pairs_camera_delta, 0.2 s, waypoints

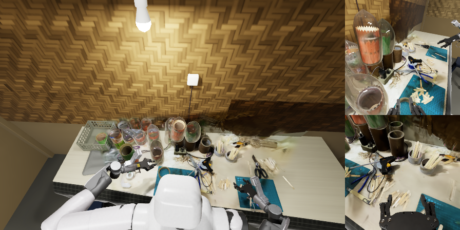R 461 463 1007, -29 -20 94, 94 -23 25, 70. L -130 336 1025, 81 4 58, 42 65 -63, 22. Camera 1240, 0 -64 -77

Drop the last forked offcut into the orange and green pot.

L: position x=+40 y=+27 z=+17 rotation rx=-1.8 ry=-0.4 rz=+2.9 grip=+1
